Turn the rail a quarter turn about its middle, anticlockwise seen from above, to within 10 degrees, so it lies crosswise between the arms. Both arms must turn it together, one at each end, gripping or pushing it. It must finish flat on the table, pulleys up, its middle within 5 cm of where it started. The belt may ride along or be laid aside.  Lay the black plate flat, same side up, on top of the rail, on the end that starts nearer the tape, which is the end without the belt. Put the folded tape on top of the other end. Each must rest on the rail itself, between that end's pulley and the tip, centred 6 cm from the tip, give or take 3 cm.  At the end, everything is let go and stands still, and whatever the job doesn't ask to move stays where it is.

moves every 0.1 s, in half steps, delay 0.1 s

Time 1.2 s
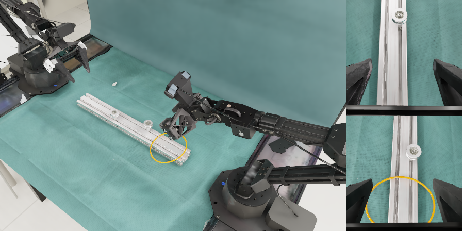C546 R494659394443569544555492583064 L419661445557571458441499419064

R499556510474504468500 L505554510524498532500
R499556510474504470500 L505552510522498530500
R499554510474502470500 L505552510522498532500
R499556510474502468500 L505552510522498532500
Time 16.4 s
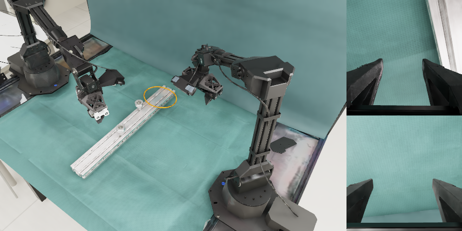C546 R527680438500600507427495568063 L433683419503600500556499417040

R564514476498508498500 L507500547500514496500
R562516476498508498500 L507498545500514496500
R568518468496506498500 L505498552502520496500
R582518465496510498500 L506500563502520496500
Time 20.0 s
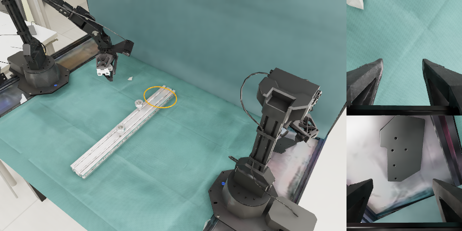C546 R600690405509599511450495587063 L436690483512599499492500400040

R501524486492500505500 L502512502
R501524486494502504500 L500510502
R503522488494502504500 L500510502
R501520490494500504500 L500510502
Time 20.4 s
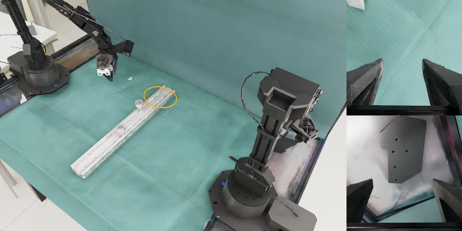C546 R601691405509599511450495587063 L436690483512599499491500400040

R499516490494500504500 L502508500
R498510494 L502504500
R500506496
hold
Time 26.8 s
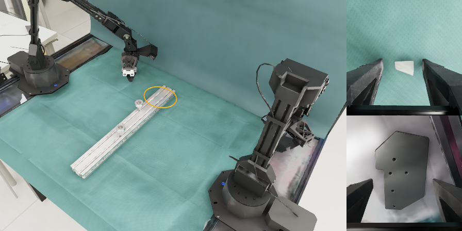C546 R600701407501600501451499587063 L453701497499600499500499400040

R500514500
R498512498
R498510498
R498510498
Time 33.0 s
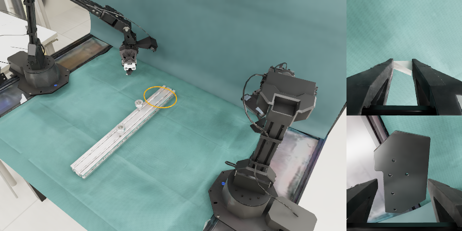C546 R576683412499600500444500583053 L452692494495600498520499402018

R437498508500494500500 L524460498503492490500
R431496509500496500500 L526460494503490490500
R417496512500492502500 L531458490501488490500
R437496508502492502500 L526462494501492490500
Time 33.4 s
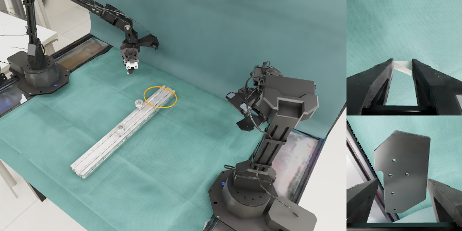C546 R565683415499600500442500581053 L454689492495600498525499403018

R440496504 L529466492503492492500
R432496503502496500500 L529468490503490492500
R416496504500494500500 L533470486503490492500
R438496502502492500500 L526476494503492492500
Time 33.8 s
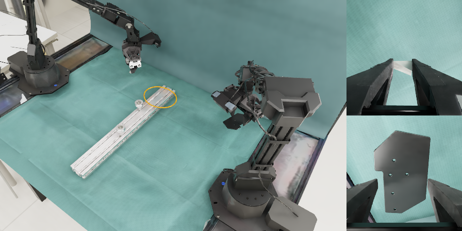C546 R553683416499600500440499580053 L457687490496600498531499405018

R440496498 L527480492503492492500
R434496498502496502500 L527484490502490494500
R416496494502494502500 L531484486502490494500
R436496498502494502500 L525484490502494494500
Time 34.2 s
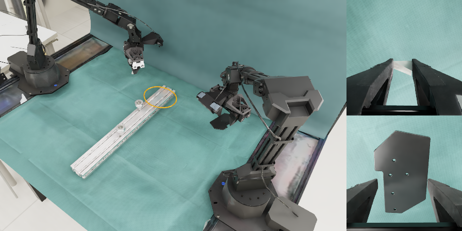C546 R544683415499600500438499579053 L459686488497600498536499407018

R436496494502494502500 L527484490500492494500
R432496491502496500500 L529482490500490494500
R417496488502494502500 L531482486502488494500
R436496492502494502500 L525482490502492494500
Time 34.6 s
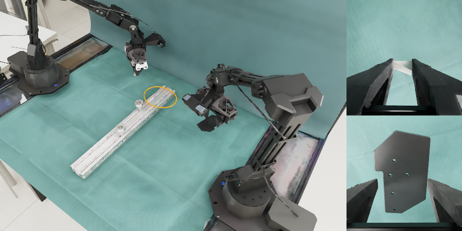C546 R532683413499600500436499577053 L462686485497600498541499409018

R439494488502494502500 L527482490501492492500
R435496482 L529482492503490492500
R420494475504492502500 L533482488503490492500
R439494482504494502500 L527482490502494494500
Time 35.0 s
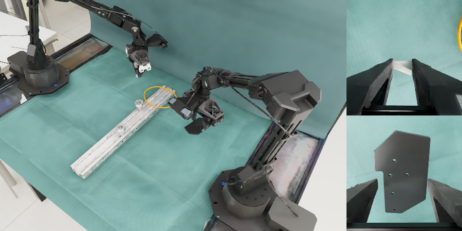C546 R520683409499600500434499575053 L465686482498600498547499412018

R439494478502494502500 L525482490502492494500
R436496474502496502500 L527482490500490494500
R424496465502492502500 L531480486501490492500
R442496474502494502500 L527482492502492494500
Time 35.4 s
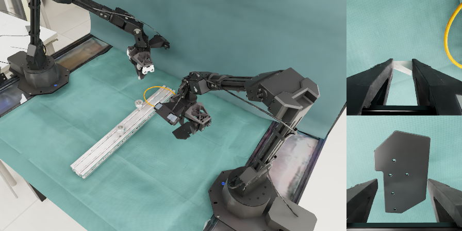C546 R509684404499600500432499573053 L467686479498600498552499415018

R444496472502494502500 L527482490502492494500
R438494468502496502500 L529482488502490494500
R425494459504494504500 L531482486501488492500
R444494470504494504500 L527482492500492494500
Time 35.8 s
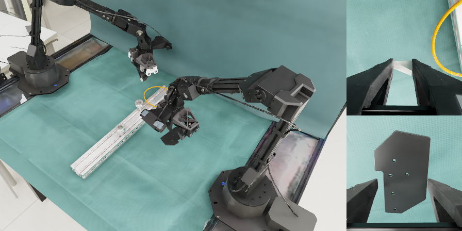C546 R499684398499600500430499571053 L470687476498600498557500418018

R444496470502494504500 L527482492502492494500
R438496468502496502500 L529482488502490494500
R425496457502494502500 L531482484503490492500
R442494468502494504500 L525482490501494492500
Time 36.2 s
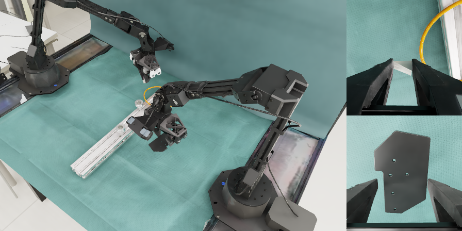C546 R490685391499600501428499569053 L472687473497600498562500421018

R440494472502494504500 L527480492501492492500
R432494473502496504500 L529482490501490492500
R418494464502494504500 L531482486503488492500
R440494472502494504500 L527482490502492494500
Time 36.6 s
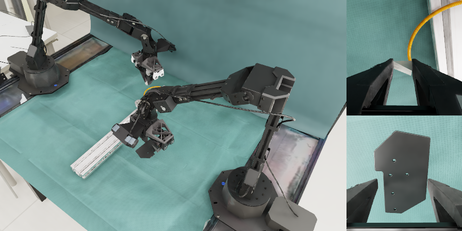C546 R481685387498600501426498568053 L474687471498600498566500425018

R439494480502494502500 L527482488502494494500
R427494483502496504500 L529480490501490492500
R415496478500494504500 L531480486501488492500
R435492482500494504500 L527480490501492492500
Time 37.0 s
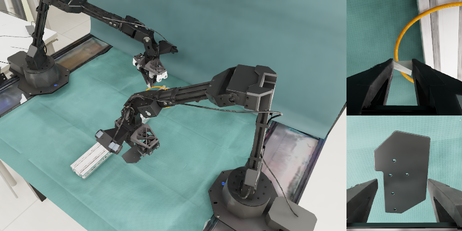C546 R470686383498600501424498565053 L477688468498600498570500428018

R435492490 L527482490501494492500
R424492495502496504500 L529482486501490492500
R410492496502494506500 L531482484500488494500
R432490493502496506500 L525480490502492494500
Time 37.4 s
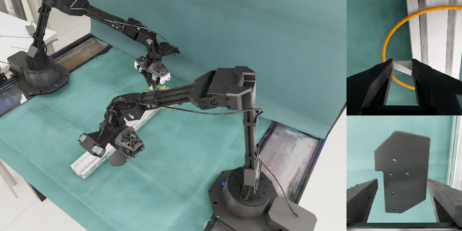C546 R457687382498600501422498563053 L480689465498600498575500433018

R434490500500496504500 L527482490501492492500
R431490505 L527480490501492492500
R429490507502496504500 L529480492501492492500
R438486504502496506500 L525480492503492492500
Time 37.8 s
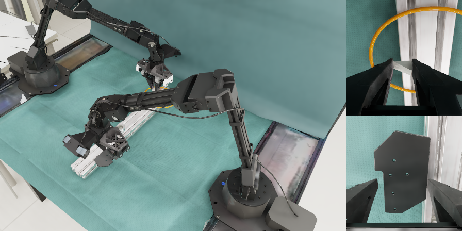C546 R448689383499600501421498562053 L482690463498600498577500436018

R450486501502496506500 L522478493501494492500
R458482503502496506500 L520478495501496492500
R462480503502496506500 L520478497501496492500
R468482502500496506500 L520478499501496492500
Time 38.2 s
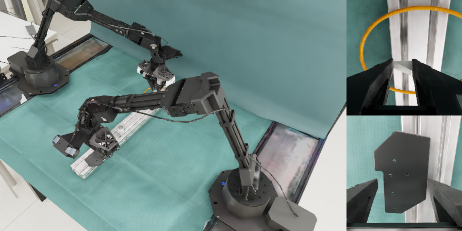C546 R441690384499600501421498561053 L483690461499600498579500439018

R470480500502496506500 L518478499502496494500
R472478502502498506500 L518476499503496492500
R472480500502496506500 L518476499501496492500
R472478500500496506500 L520474499501498492500
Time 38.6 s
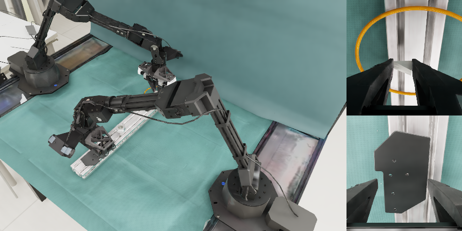C546 R438690385499600501420498560053 L484691460498600499581501441018

R476478498500498506500 L518476501501498492500
R482476497502498506500 L516476501501498492500
R486476497502498506500 L514476503501500492500
R486476495502498506500 L514476503501500492500
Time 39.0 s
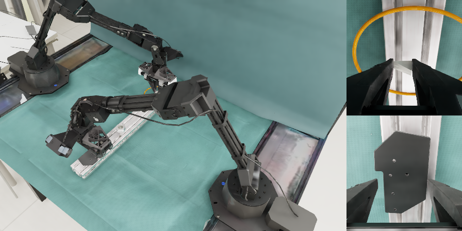C546 R436690385499600501420498559053 L484691460498600499581501442018

R488478497502498506500 L514476503501500492500
R488478497502498506500 L514476503501500492500
R490480499500500506500 L512476503500500494500
R492482497 L510480505
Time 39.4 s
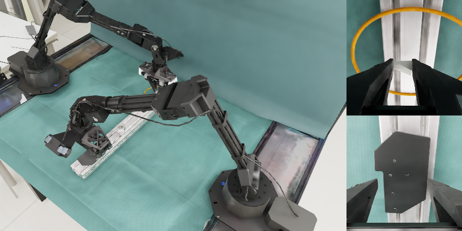C546 R435690385498600501419498559053 L485690460500600499581499441018

R494484500 L506482502
R498486500 L504486504
R498488500 L502490504
R498492502 L500492502
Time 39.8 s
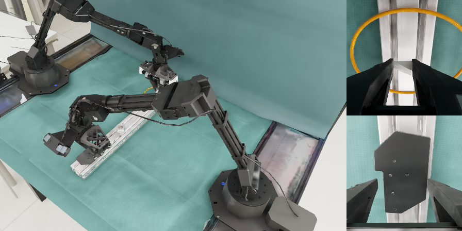C546 R435688384497600501419497559053 L486689460501600499581499441018

L500496500
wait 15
R498508502 L502506498
R498514506500500498500 L504514498502502502500
R494520504498500496500 L506518494
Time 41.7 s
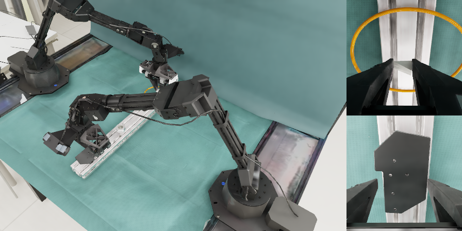C546 R434688384496600501419496559053 L487688460502600499581498441018

R496528504498500494500 L502526494502502506500
R500532502499500492500 L498532496501502508500
R502534500499500492500 L496536496501502508500
R502534500498500494500 L494536498501500508500
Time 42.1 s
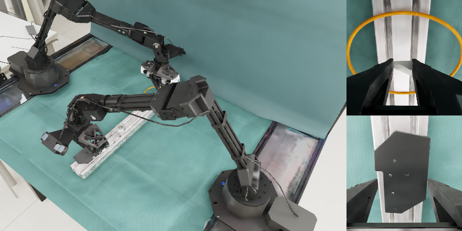C546 R433689385496600501419496559053 L488689460501600499581498441018

R504534500498500494500 L494534498502502506500
R504534500498500494500 L496532498502500506500
R506536500499500492500 L496534498502502506500
R504530500498500494500 L494530498502502506500
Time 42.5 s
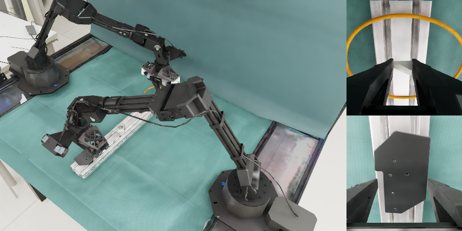C546 R433691385497600501419497559053 L488690460501600499581499441018

R504524500 L494526498502500506500
R504522500 L492522497502502506500
R504522500 L494522496
R504520500 L494522498
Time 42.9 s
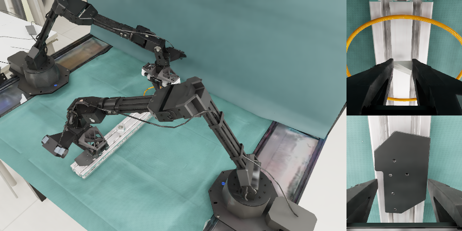C546 R433692385498600501419498559053 L488691460500600499581500441018

R502516500 L494522498
R502510500 L494516496
R502504500 L496510496
L496506498
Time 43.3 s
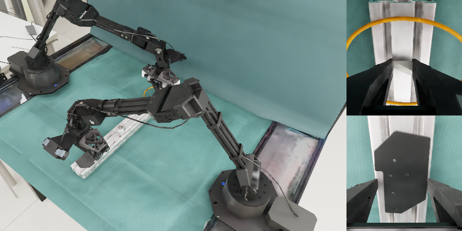C546 R433694385500600500419500559053 L487693460498600500581501441018

hold
hold
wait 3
R500500500500500500514 L498500500500500500522
R502500502500500498512 L500500500500500500522
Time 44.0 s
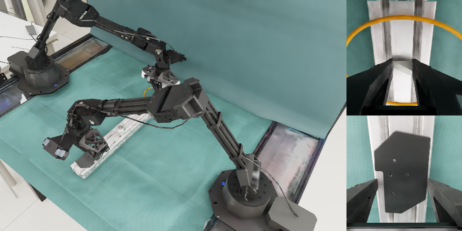C546 R433694385500600500419499559056 L487694459498600500581502441026

R500500500500500500508 L500500500500500500513
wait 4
R500492500 L500490500
R500482500500500502500 L500482500500500498500
R500466500502500506500 L500466500498500494500
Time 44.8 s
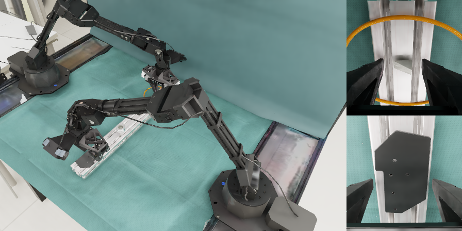C546 R433694385500600500419500559063 L487694460497600500581502441039

R498446502503500510500 L502448500497500490500
R498424498503500510500 L502424504497500490500
R502416494502500506500 L500412506499498492500
R511410479 L493404518
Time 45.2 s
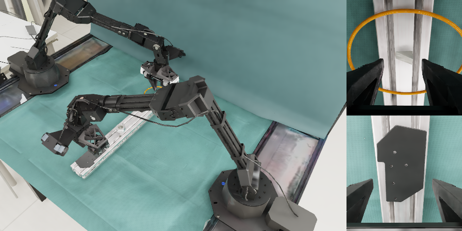C546 R434687385497600501419497559063 L486688460500600500580500440039

R512400467 L492396530498498494500
R510412467 L494408534498498494500
R504428464502498506500 L496426534498498494500
R500454474 L503450522498498494500
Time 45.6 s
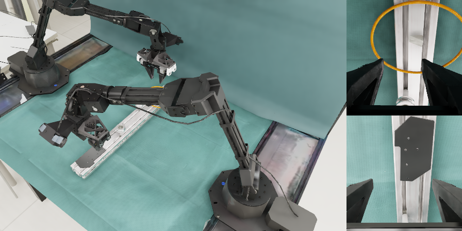C546 R437674381498600501420498559063 L483675464499600500580501440039

R497470486 L505466510498498494500
R497482490 L506476504498498494500
R495482490 L508476503498498494500
R497482490 L508476503498498494500
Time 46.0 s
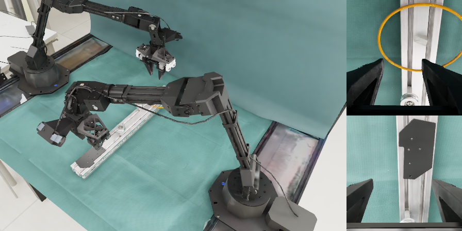C546 R437673380497600501419497559063 L483673465499600500580501440039

R497486492 L508476505498498494500
R497486492 L506482504
R498492494 L504488504
R498496498 L502494502
